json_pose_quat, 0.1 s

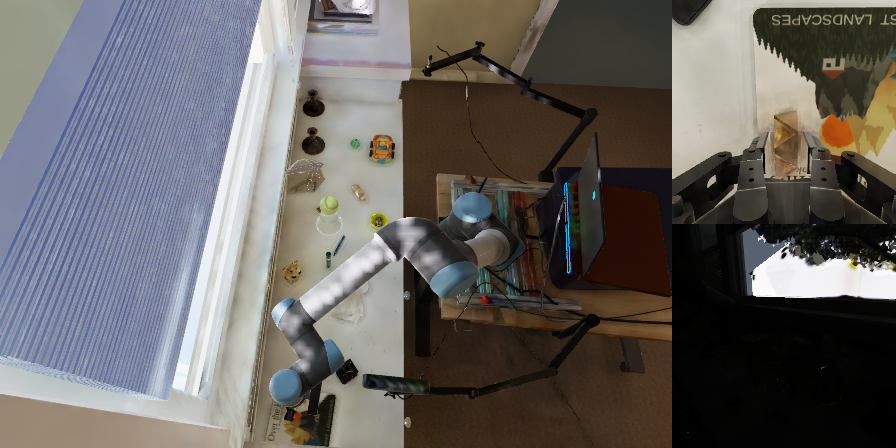R 525 612 39, 0 0 -100, 7 100 -1, 30. Camera 397 728 1404, 3 -46 -89, -100 -8 0
{"arm": {"position": [0.525, 0.612, 0.039], "rotation": [0.002, -0.036, -0.999, 0.003], "gripper": 0.030}}

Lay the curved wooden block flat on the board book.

{"arm": {"position": [0.524, 0.606, 0.069], "rotation": [0.002, -0.031, -1.000, 0.002]}}
